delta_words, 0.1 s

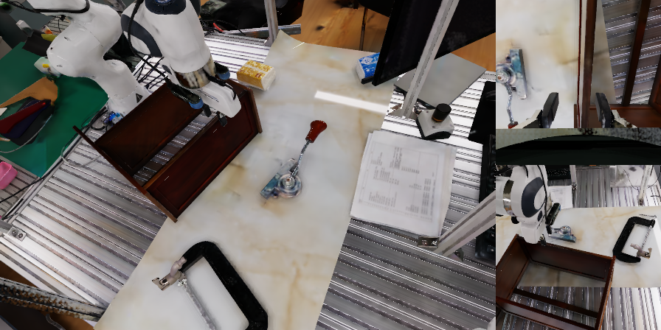R -196 570 522, -1 100 4, -77 -3 64, 50. Camera 795, -16 84 53, 98 19 0

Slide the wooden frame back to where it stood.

R left 15 up 4 away 3 tipnear 2 cw 2 close 1
